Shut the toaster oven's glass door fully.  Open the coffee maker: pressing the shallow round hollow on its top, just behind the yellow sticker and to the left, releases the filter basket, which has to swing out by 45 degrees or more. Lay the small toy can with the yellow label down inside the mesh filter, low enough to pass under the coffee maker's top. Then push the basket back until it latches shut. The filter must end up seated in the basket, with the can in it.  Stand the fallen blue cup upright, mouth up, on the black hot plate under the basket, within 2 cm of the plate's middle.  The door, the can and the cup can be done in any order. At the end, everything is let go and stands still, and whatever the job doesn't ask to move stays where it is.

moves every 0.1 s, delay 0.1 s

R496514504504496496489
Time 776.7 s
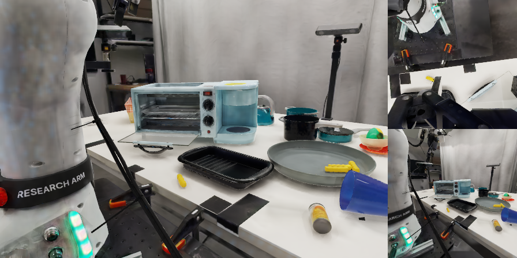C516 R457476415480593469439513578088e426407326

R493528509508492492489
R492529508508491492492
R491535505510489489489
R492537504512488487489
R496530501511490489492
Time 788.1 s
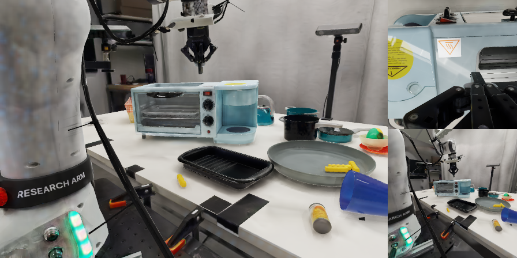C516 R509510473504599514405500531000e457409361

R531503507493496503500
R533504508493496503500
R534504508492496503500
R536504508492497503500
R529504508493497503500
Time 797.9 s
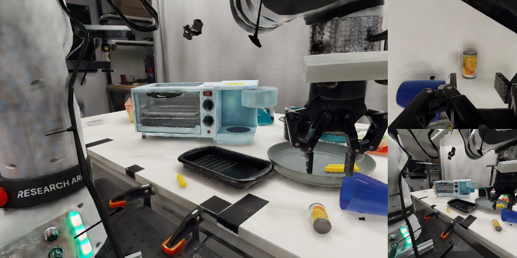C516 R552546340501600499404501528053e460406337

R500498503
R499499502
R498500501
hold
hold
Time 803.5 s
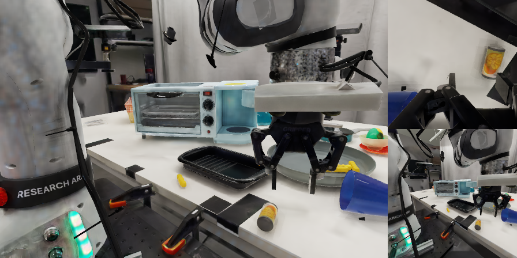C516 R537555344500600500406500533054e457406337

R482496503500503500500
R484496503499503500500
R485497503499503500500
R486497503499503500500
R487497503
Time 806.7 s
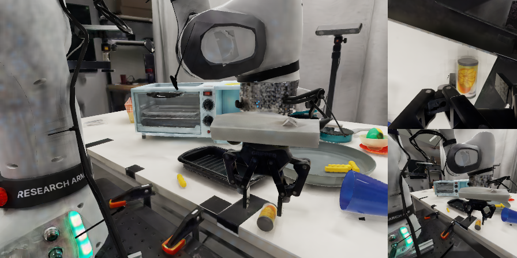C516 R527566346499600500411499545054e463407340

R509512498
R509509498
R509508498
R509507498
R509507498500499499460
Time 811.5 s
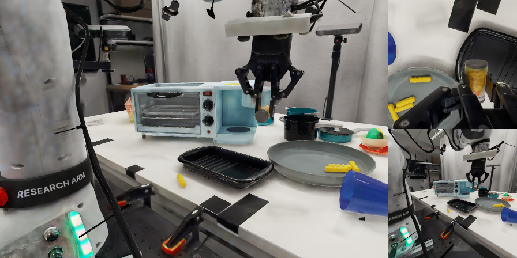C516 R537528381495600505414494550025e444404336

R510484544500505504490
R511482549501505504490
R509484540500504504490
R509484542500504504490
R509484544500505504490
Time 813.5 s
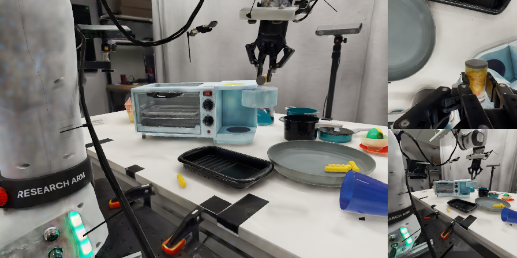C516 R551515434488599512420483558025e469411356

R510495534499504504490
R509494531499504504490
R508494527499504504490
R506494524499504503490
R504494521499503503490
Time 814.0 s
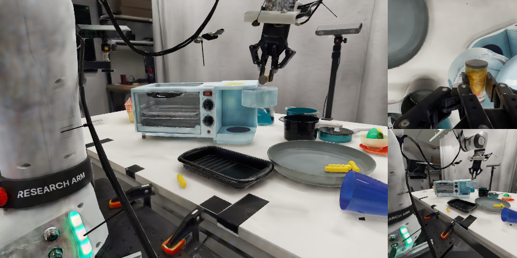C516 R555516443486598513422481560025e475415361

R503493520499503503490
R502493519499503503490
R502493518499503503490
R501493517499503503490
R500494515499503502490
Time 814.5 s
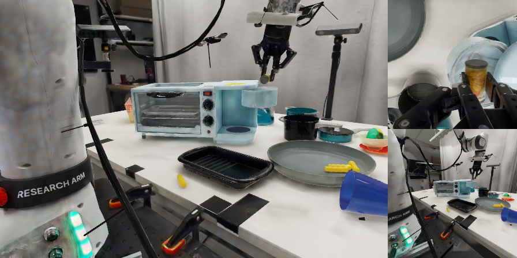C516 R557516446485598513422480560025e477417364

R498494512499503502490
R497493510499503502490
R497493508499503502490
R497493508499503502490
R497493508499503502490
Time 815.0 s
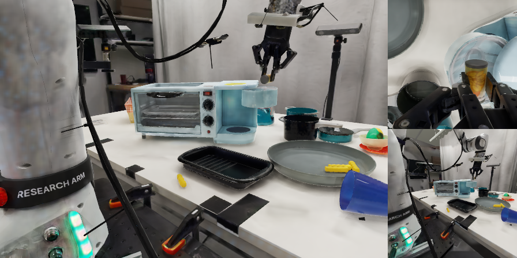C516 R557516448485598514423480561025e478418365

R497494507
R499496504
hold
hold
R501501498
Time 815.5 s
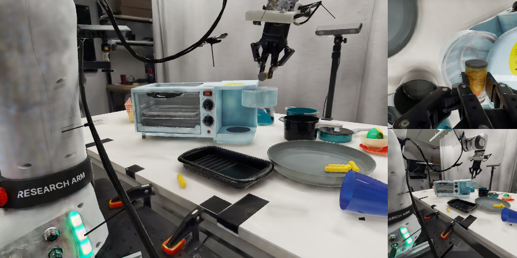C516 R557514450484598513425479562025e479418365

hold
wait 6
R498509500
R497517501
R496523502
R497521502
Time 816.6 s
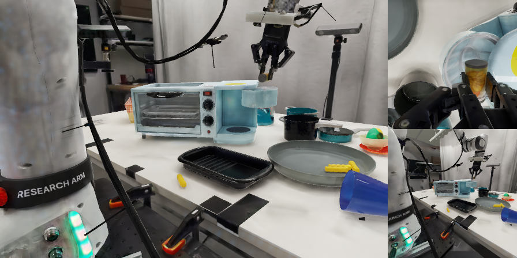C516 R556517450483598513425479563025e479419366

R498520503
R499517503
R499515502
R499514502
R498514502
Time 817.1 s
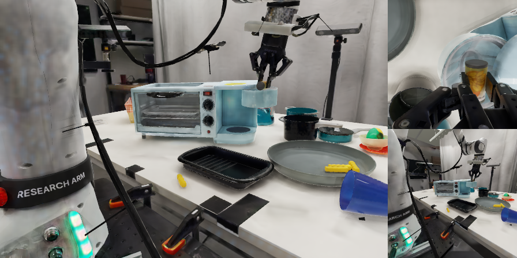C516 R555522450482598512425479563025e480420367

R498514502
R498514502
R499511502
R500508501
R500506501
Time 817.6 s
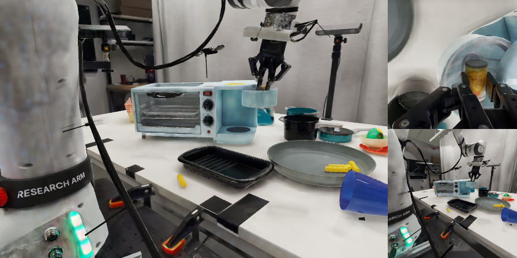C516 R555525451482598512425479563025e481421368

R500504501
R500504501
R500504501501499498514
R499503501501499499512
R499502500500499499512
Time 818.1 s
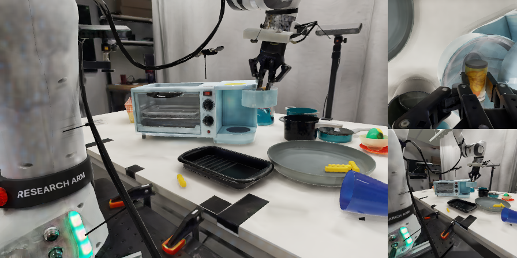C516 R555526451483598513425479563032e481421368

R499500500500499499505
hold
R500499498
R500499498
R500499498
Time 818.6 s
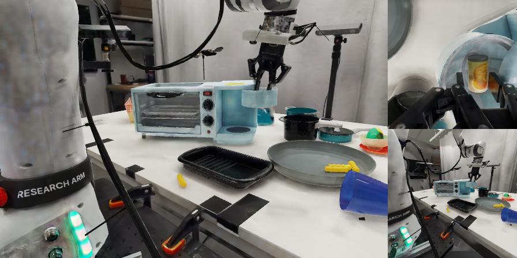C516 R555527451484598513425479562037e480421368

R500499498
R500499498
R500499498
R500499498
R500499498
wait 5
R505482497502501501500
R510464495503502502500
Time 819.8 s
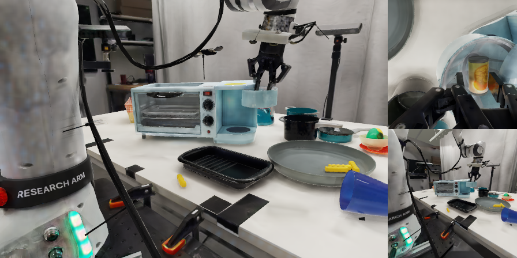C516 R555526451484598513424480562037e480420367

R517465494508505506491
R520471495513508511491
R523485497517510515486
R525496499518511517492
R526501502519511517486
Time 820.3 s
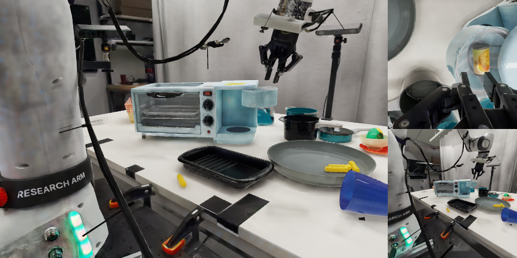C516 R562517446479593529434465567019e482419362

R527503506520511517492
R528504509521510517487
R528504509521510517493
R526508510522511516490
R523513511522511516500
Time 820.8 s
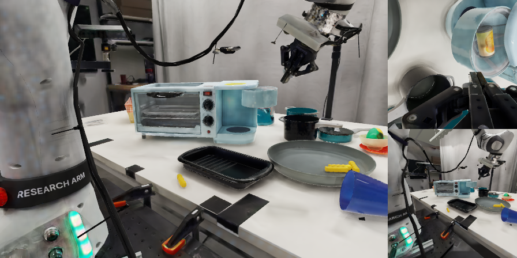C516 R571518444471579554454439565003e490423358

R516524512522511516500
R510533512522511516500
R503538512522510515500
R498540511521510514500
R486529511516508511500
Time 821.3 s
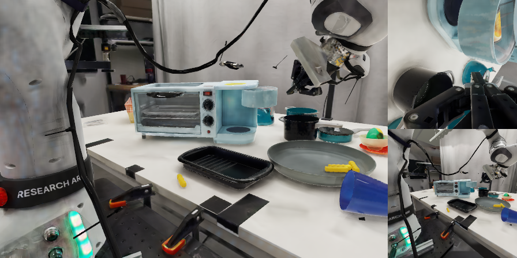C516 R574530445468557576476418552000e498429355

R475518510512505507500
R465505507507503504500
R459498502504502501500
R469493500503502500500
R465490499
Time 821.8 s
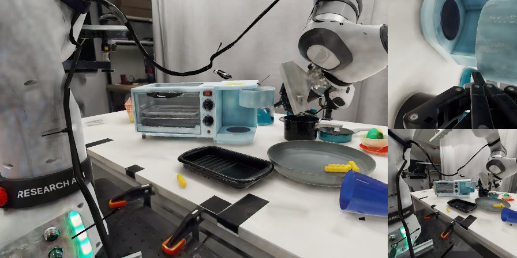C516 R563537446467548581483413546000e499430354

R462490500
R469492501
R469493505
R473493508
R475494510
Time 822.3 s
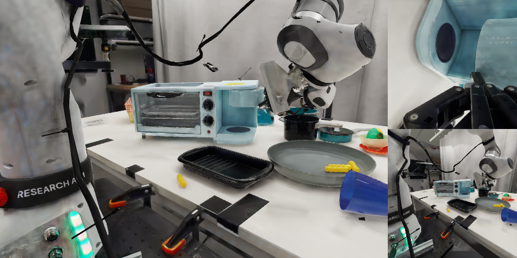C516 R551536445467548581484412545000e493424353

R480494510
R484494511
R488494512
R491494512
R493494513
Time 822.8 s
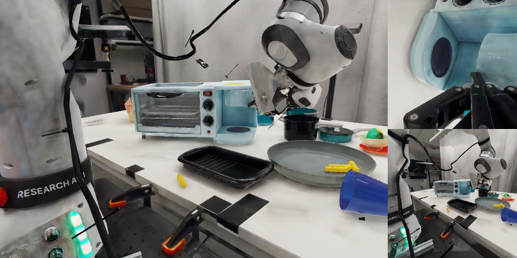C516 R544536447467548581484412545000e490421353

R494494513
R494493513
R494493514
R497493512
R499493511
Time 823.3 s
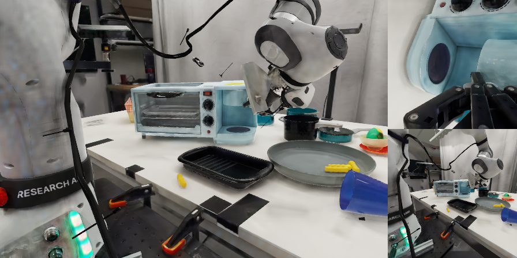C516 R541536449467548581484412545000e488420354

R501493510
R503493509
R503495507
R502495507
R500496507
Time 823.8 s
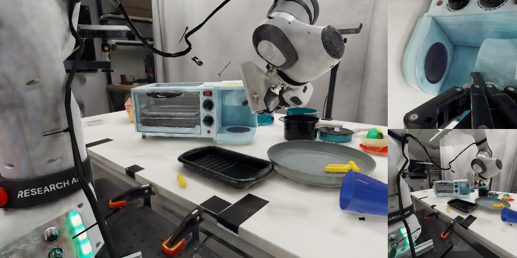C516 R541535450469548582484412545000e488420354

R500497506
R499497506
R499497506
R499497506
R499497506
R499497506
R499497506
R499497506
R499497506
R503491493499500500500
R506484480497502500500
R509478467496502500500
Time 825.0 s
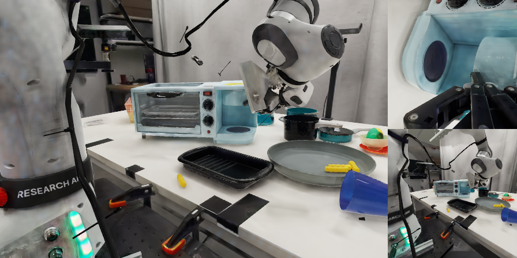C516 R542534450470548583483412545000e486419354

R507482467496502501500
R508489458492504501514
R509496452488505502510
R511501447485506502507
R514503443483508501508
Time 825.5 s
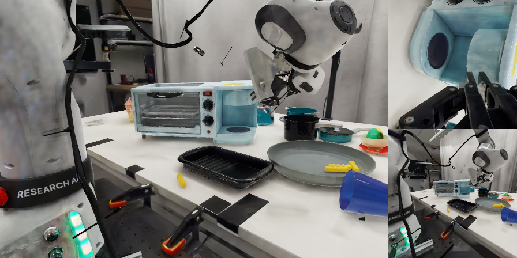C516 R547529439476554580484416552009e480415351

R515504442482509501511
R515505443482510500507
R515506443482510500510
R515506443482510500510
R515506444482510501507
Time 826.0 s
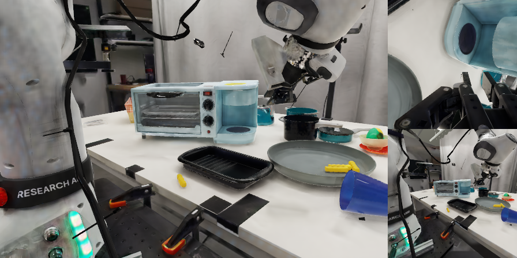C516 R553529422486569571490428569031e473411348

R516507443482510501509
R516508443482511501509
R516508444482510500507
R516509444482511500510
R516510443482511500510
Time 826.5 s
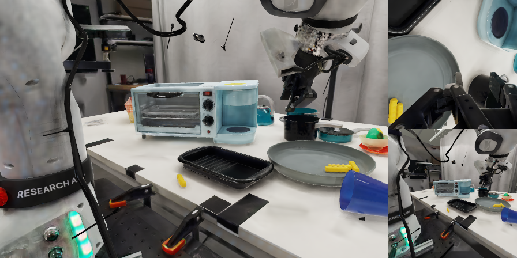C516 R560530404496582557498443582042e468409345

R515510445482511500507
R516511444482511500509
R516512444482511500509
R516512446483510500506
R516514446483511500508
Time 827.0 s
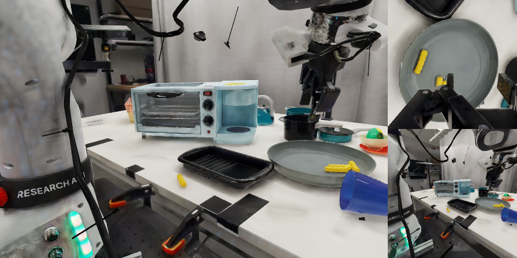C516 R566533388504592539508460591059e467408344

R516515445482511500509
R516515446483511500507
R517516446482511500509
R518517446483511500509
R518518449483511500506
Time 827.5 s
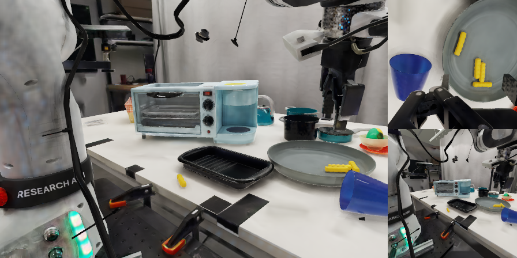C516 R572535371509598520519478596078e467408343

R514517460487508501500
R513517465489507501509
R513516468490506501509
R514515469490506500506
R514514471491505501500
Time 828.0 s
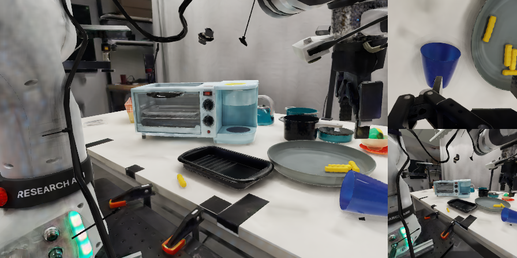C516 R574537361511599508526490596086e469409342

R514513475492505501500
R513512477493504501500
R513512479493504501500
R512512479493503501500
R512512479493503501500
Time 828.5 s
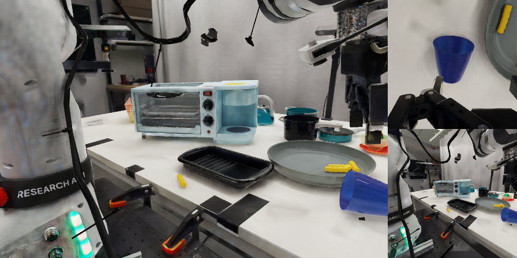C516 R576539356512599502530494595085e470409342

R512511481493503501500
R510511483494503501500
R509510486495502501500
R508510488496501501500
R508509488496501501500
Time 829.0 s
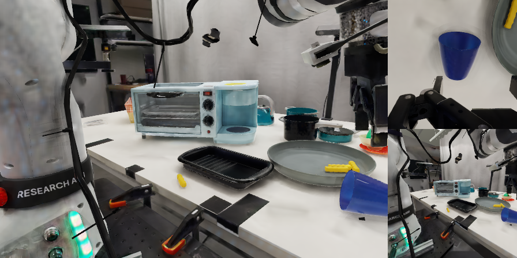C516 R577539355512599499532497595085e472410342

R508509488496501501500
R507509489497501501500
R505507493
R503504496
hold
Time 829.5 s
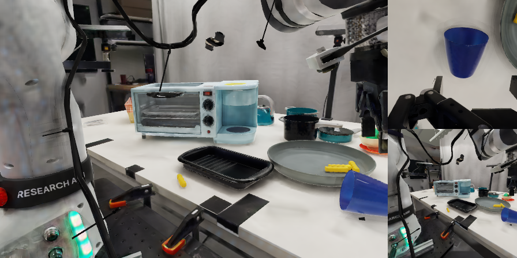C516 R579542351511599496532500595085e474411342

R500498500
R499497500
R498497500
R497498499
R497498499
R497498500
R497498500
R497498501
R497498501
R493513500500502501500
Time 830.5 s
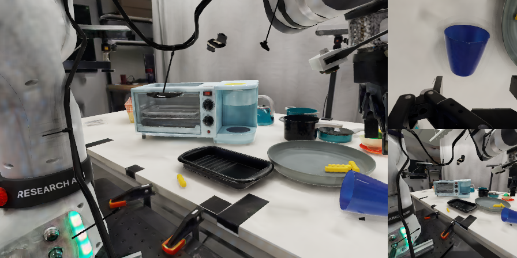C516 R580542351512599496533500595085e475411342

R490528499500504501500
R490531499500504501500
R494540499500504500500
R498542499500503499500
R501542499500503499500
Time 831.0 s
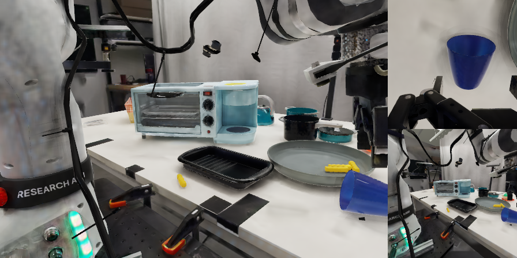C516 R576550351510599496536500593085e478412343

R502532499
R505528499
R506524499
R507522499
R507521499
